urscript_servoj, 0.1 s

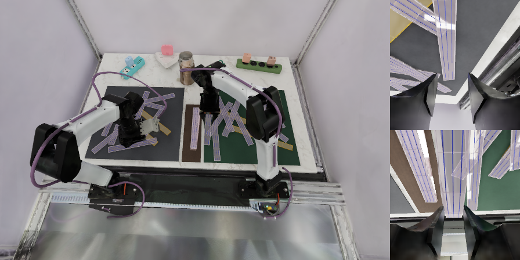R joints 34 115 99 -75 1 40, 279 -84 98, -1 0 -100, -8 -100 0, 27. L joints -21 80 52 -63 0 56, 194 262 70, -2 0 -100, -98 -22 2, 43. Camera -199 -35 866, 49 1 -87, 1 -100 -1
servoj([0.5940, 2.0147, 1.7262, -1.3019, 0.0148, 0.6916]) # right
rq_move(175) # right
servoj([-0.3676, 1.3920, 0.9050, -1.0925, -0.0073, 0.9859]) # left
rq_move(126) # left

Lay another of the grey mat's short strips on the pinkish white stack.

servoj([0.6424, 2.1211, 1.8713, -1.3384, 0.0143, 0.7408]) # right
rq_move(205) # right
servoj([-0.3436, 1.4316, 0.8413, -0.9873, -0.0085, 1.0081]) # left
rq_move(125) # left
